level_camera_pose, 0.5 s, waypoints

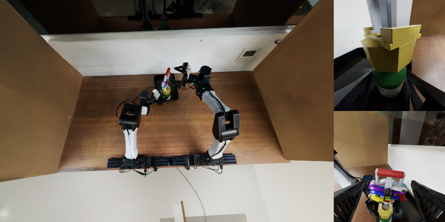R 36 594 472, -94 2 34, 33 -3 94, 96. L -26 839 472, 83 18 52, 53 1 -85, 66. Camera 910, -1 93 37, 100 1 0
R509649368406502534533497594096 L494710368583518552553501415066

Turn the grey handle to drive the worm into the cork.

R499648373406501535535500594096 L494710368583518552553501415025
